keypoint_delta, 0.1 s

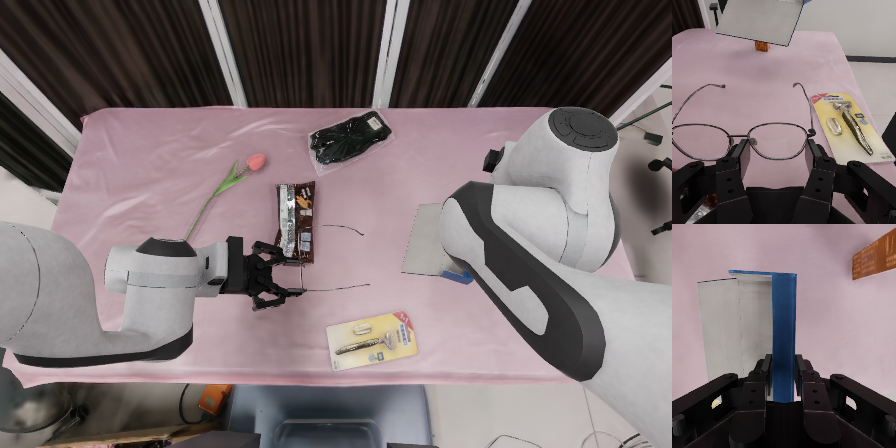R 270 645 257, 2 100 2, 95 -2 -31, 19. L -70 758 212, 88 47 9, 10 1 -100, 50. Camera 866, 2 92 40, 100 -2 0

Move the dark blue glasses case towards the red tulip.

R497497495513499489477501502 L528541487497497559500497479
